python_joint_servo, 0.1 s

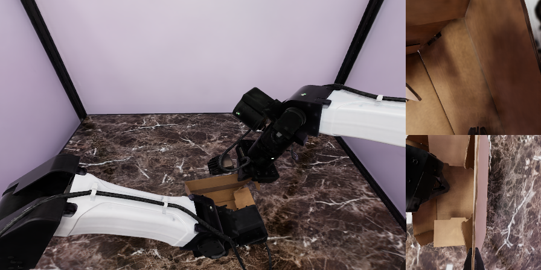R joints 53 99 87 -59 -7 -53, 242 -91 154, 11 33 -94, 97 19 18, 1. L joints -78 126 89 -36 -34 31, 192 -37 22, 59 -11 -80, -78 19 -60, 0. Camera -87 1 580, 76 0 -65, 0 -100 -1
right.servo_j([0.926, 1.728, 1.512, -1.029, -0.122, -0.926])
right.gripper.move(0.001)
left.servo_j([-1.353, 2.204, 1.546, -0.625, -0.586, 0.536])
left.gripper.move(0.000)

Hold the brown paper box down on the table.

right.servo_j([0.917, 1.747, 1.543, -1.046, -0.123, -0.934])
right.gripper.move(0.000)
left.servo_j([-1.351, 2.212, 1.520, -0.590, -0.589, 0.539])
